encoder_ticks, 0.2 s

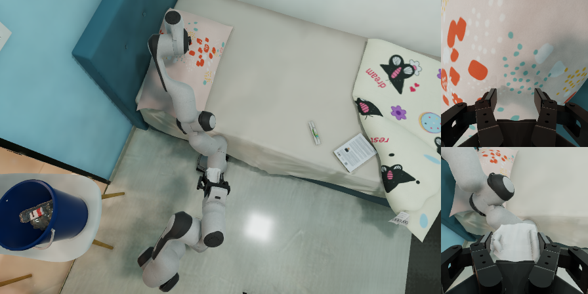R joints 67 -50 -8 -103 31 91 -67, 57 34 586, -27 73 -62, 96 15 -24, 60. L joints 11 -24 86 -53 31 71 130, -354 680 481, -14 23 -96, -87 -50 0, 51. Camera 151 -154 1742, -9 27 -96, 95 31 0
2811,1481,1959,875,2400,3083,1284,60,2170,1780,3030,1443,2401,2857,3529,51

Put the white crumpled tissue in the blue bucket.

2824,1469,1956,862,2417,3086,1262,20,2170,1780,3030,1443,2401,2857,3529,51
